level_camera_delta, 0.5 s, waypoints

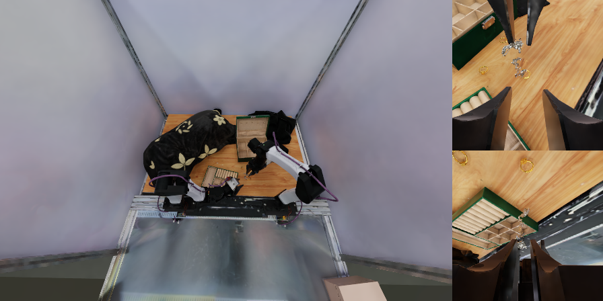R 124 829 333, -14 99 -8, 57 2 -82, 18. L 67 851 283, 82 12 56, 56 2 -83, 37. Camera 949, -2 86 51, 100 2 0

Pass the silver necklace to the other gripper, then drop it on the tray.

R496496491498500499497 L500500500500500500499
